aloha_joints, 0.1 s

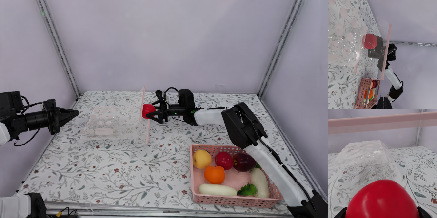R joints 35 157 119 30 -50 -4, 478 90 102, 9 99 -10, 99 -9 -5, 75. L joints 19 64 40 -12 65 -58, 303 341 239, 61 -75 -25, 18 -18 97, 0. Camera -181 6 668, 76 2 -64, 2 -100 -1
[0.329, 1.126, 0.696, -0.208, 1.128, -1.020, 0.00, 0.607, 2.748, 2.073, 0.517, -0.877, -0.063, 0.84]

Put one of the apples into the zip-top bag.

[0.329, 1.126, 0.696, -0.208, 1.128, -1.020, 0.00, 0.616, 2.776, 2.120, 0.545, -0.843, -0.048, 0.77]
